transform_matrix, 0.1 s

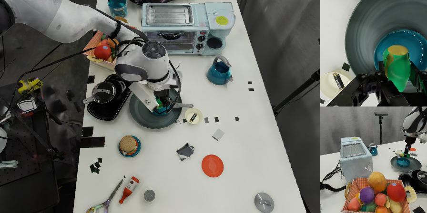R 697 -61 95, 8 -2 -100, -32 95 -4, 40. Camera 519 -478 935, 17 42 -89, 93 -37 1
matrix: -0.944 -0.319 0.079 0.697 -0.322 0.947 -0.017 -0.061 -0.069 -0.041 -0.997 0.095; gripper: 0.040

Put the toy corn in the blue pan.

matrix: -0.953 -0.295 0.073 0.702 -0.299 0.953 -0.044 -0.041 -0.057 -0.064 -0.996 0.074; gripper: 0.000
